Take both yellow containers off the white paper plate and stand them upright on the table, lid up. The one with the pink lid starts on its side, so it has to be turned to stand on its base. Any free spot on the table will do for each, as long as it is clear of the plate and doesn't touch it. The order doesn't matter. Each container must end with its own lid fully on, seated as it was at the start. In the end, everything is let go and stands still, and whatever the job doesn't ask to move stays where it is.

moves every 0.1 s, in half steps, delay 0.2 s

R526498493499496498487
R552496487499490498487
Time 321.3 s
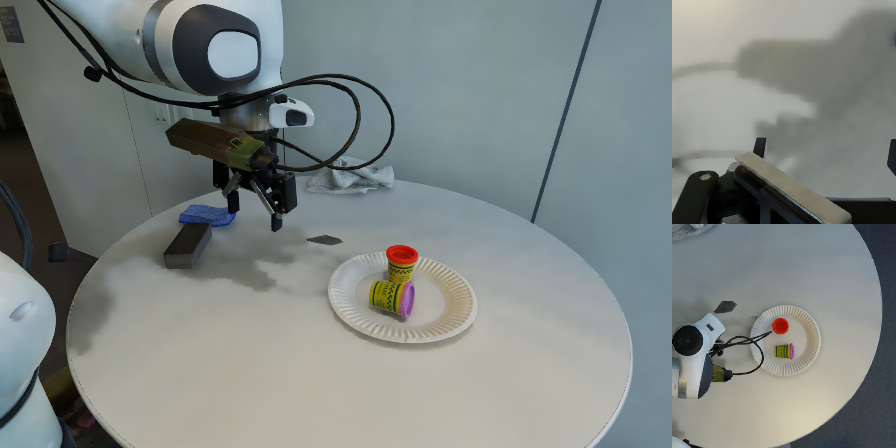C526 R468568383493599512412489546088e419462277

R580492481496482497490
R601490477495478496500
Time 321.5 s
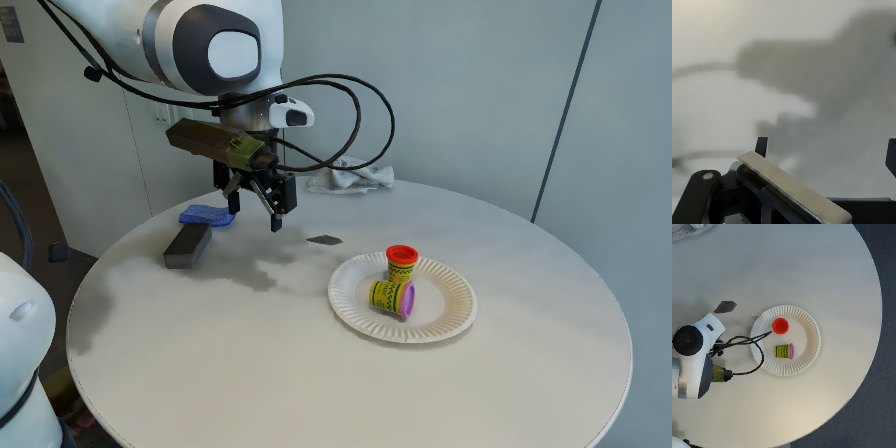C526 R468568383493599512412489545081e419462277

R609488475494476497500
R609488475491472496500
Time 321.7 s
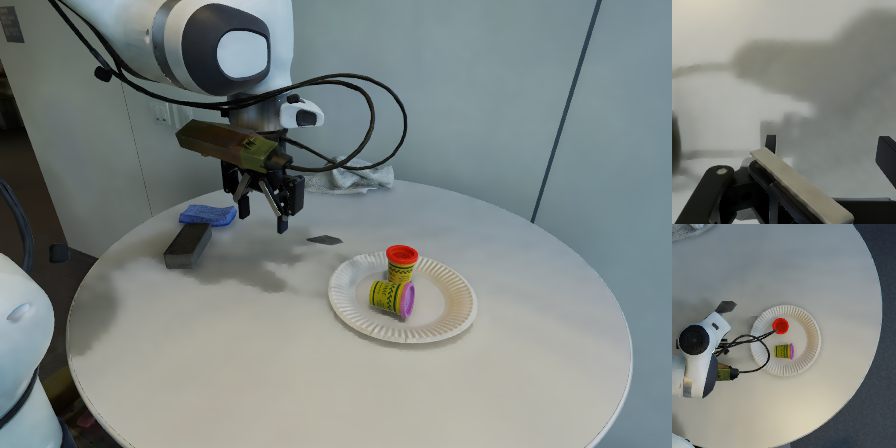C526 R473568382494599512410489542075e420461277

R609488475491470496500
R607488476491468496500
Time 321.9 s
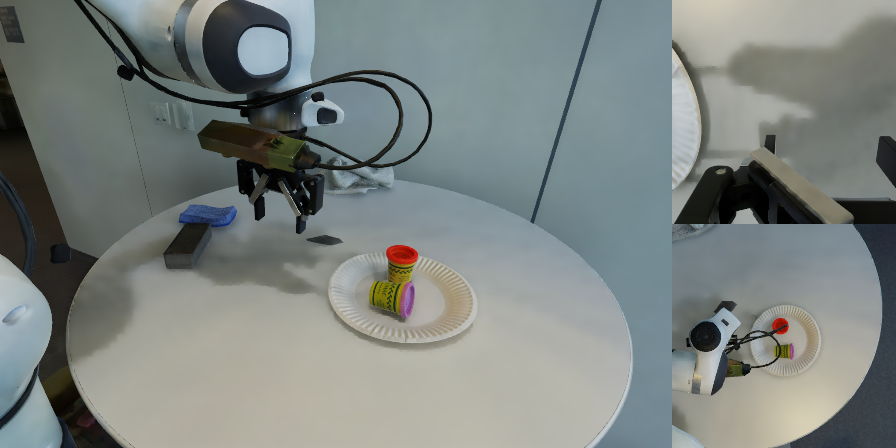C526 R481567380495599511408491538075e421461279

R607490476491468496500
R608490474489468497500
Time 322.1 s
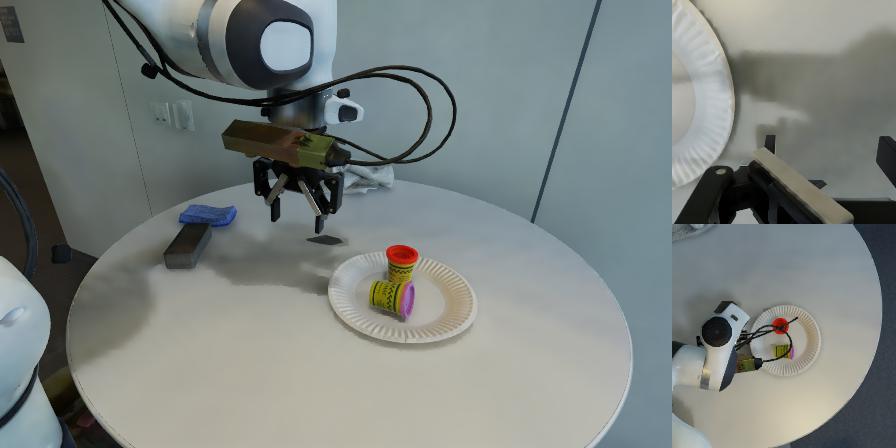C526 R488567378495599510405492531075e423460282

R608490474488468495500
R608488474488468495500
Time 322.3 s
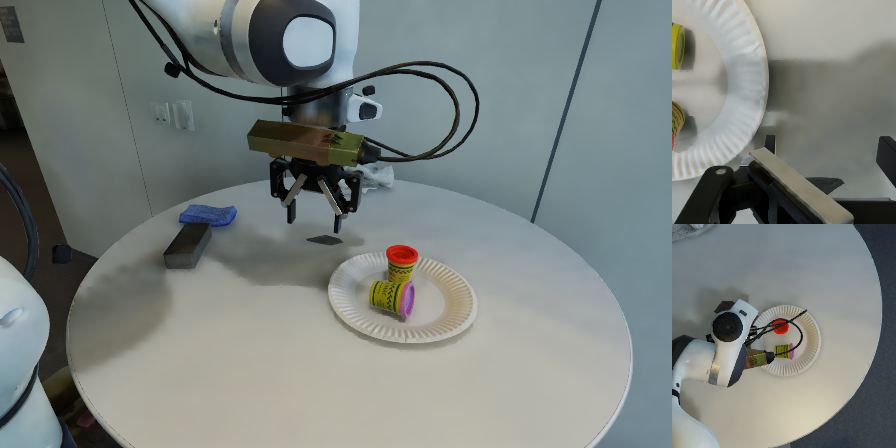C526 R495566377496600508403494525075e425460284

R609488475488468495500
R603488476489470497500
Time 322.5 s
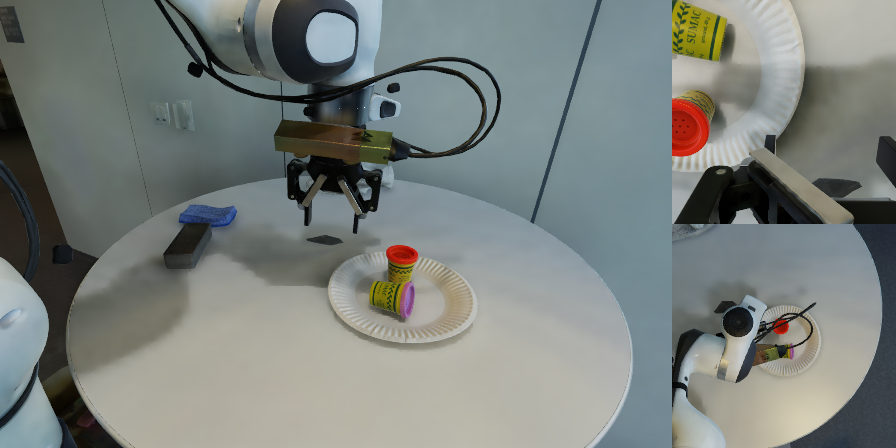C526 R502566375497600507402496518075e428460287

R580490481492478497500
R570492482492482497500
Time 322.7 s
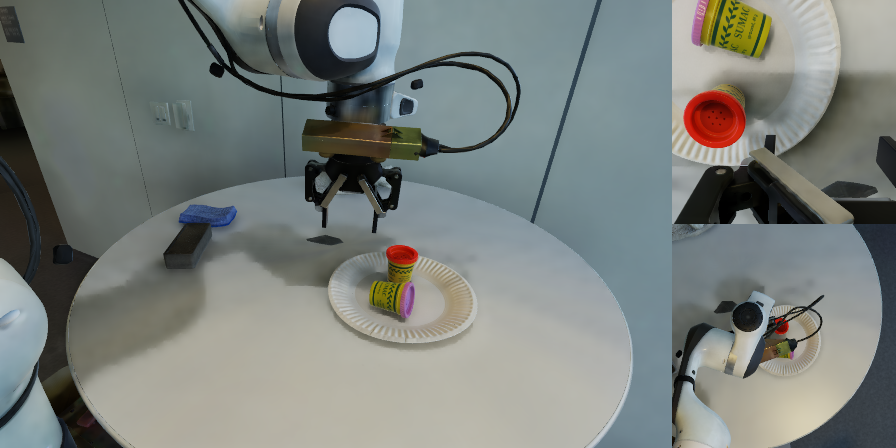C526 R509565373498600505401497511075e430460290

R560492485493484499500
R555492485493484499500
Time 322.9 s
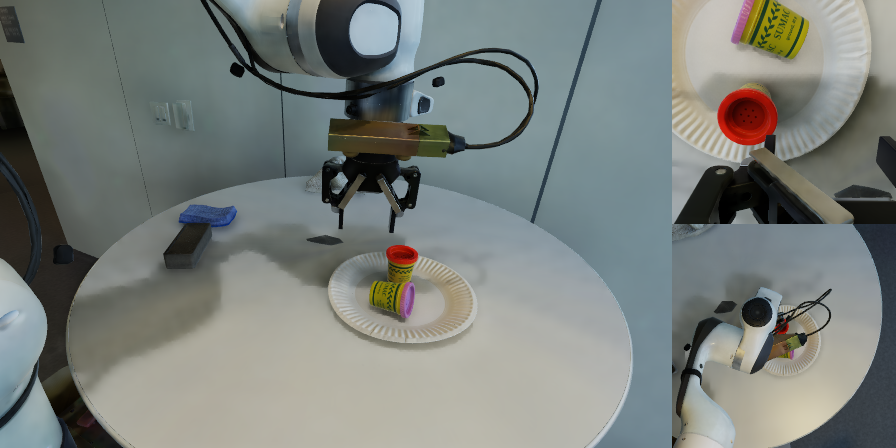C526 R515565372499600504400498506075e432459293

R551490485495486498500
R545492486496490500500
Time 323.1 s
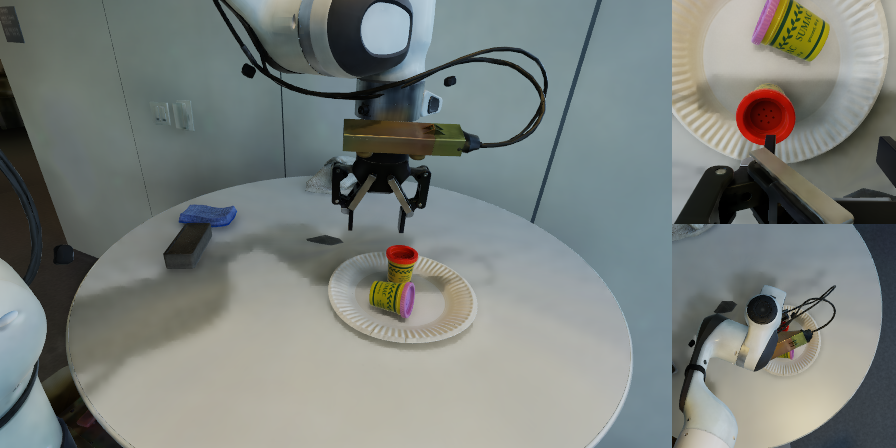C526 R519564371499600503400499503075e433460295

R537492488496490500500
R530492489496492500500
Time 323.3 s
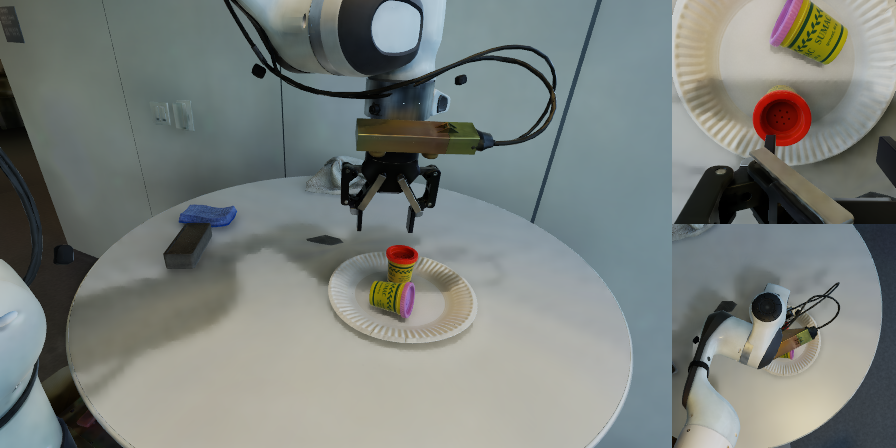C526 R522564371500600502400500501075e435460296

R528492490496492500500
R527492491496492502500
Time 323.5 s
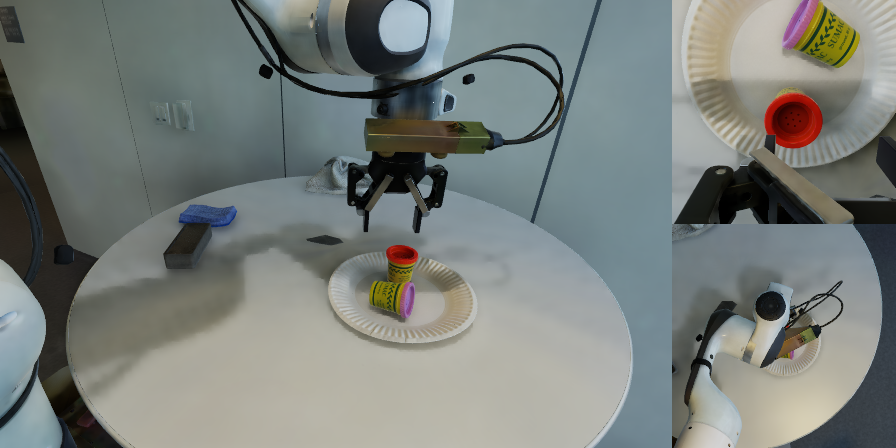C526 R524564370500600502400500499075e435460297

R528492490496492502500
R522494491496494502500
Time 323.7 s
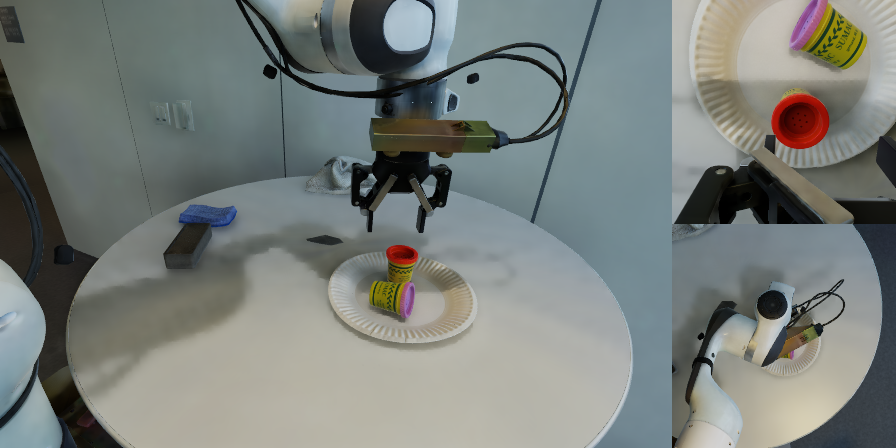C526 R526564370500600502400500498075e436460298

R517494494
R509494495
